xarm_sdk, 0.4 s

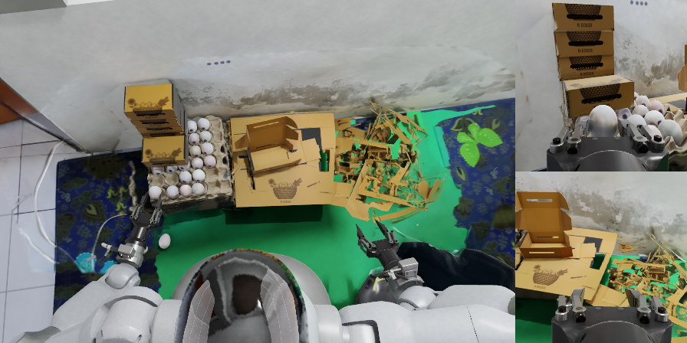R 296 -329 382, 77 23 -60, 29 -96 0, 60. L 370 358 268, 98 -13 -16, -13 -99 -4, 41. Camera 72 -9 1478, 32 2 -95, 8 -100 1
right.set_servo_cartesian([296.3, -329.5, 382.0, 179.8, -53.1, 17.0])
right.set_gripper_position(528)
left.set_servo_cartesian([369.9, 358.5, 268.2, -166.2, -80.8, -21.4])
left.set_gripper_position(358)

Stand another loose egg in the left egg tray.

right.set_servo_cartesian([296.3, -329.6, 382.0, 179.8, -53.1, 17.0])
right.set_gripper_position(537)
left.set_servo_cartesian([375.4, 366.6, 262.3, -177.2, -81.9, -7.2])
left.set_gripper_position(303)
